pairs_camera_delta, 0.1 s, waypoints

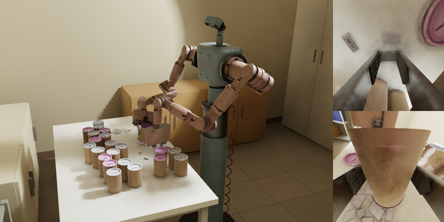R -138 138 2011, 9 67 -74, -96 -14 -25, 70. L -49 260 1875, 0 94 35, 86 -18 48, 31. Camera 905, 0 -94 -34

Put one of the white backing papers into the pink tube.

R: position x=+0 y=+1 z=+2 rotation rx=-0.1 ry=+0.1 rz=+0.0 grip=-11 | L: position x=+0 y=-33 z=-12 rotation rx=-0.4 ry=+0.1 rz=-0.7 grip=-7
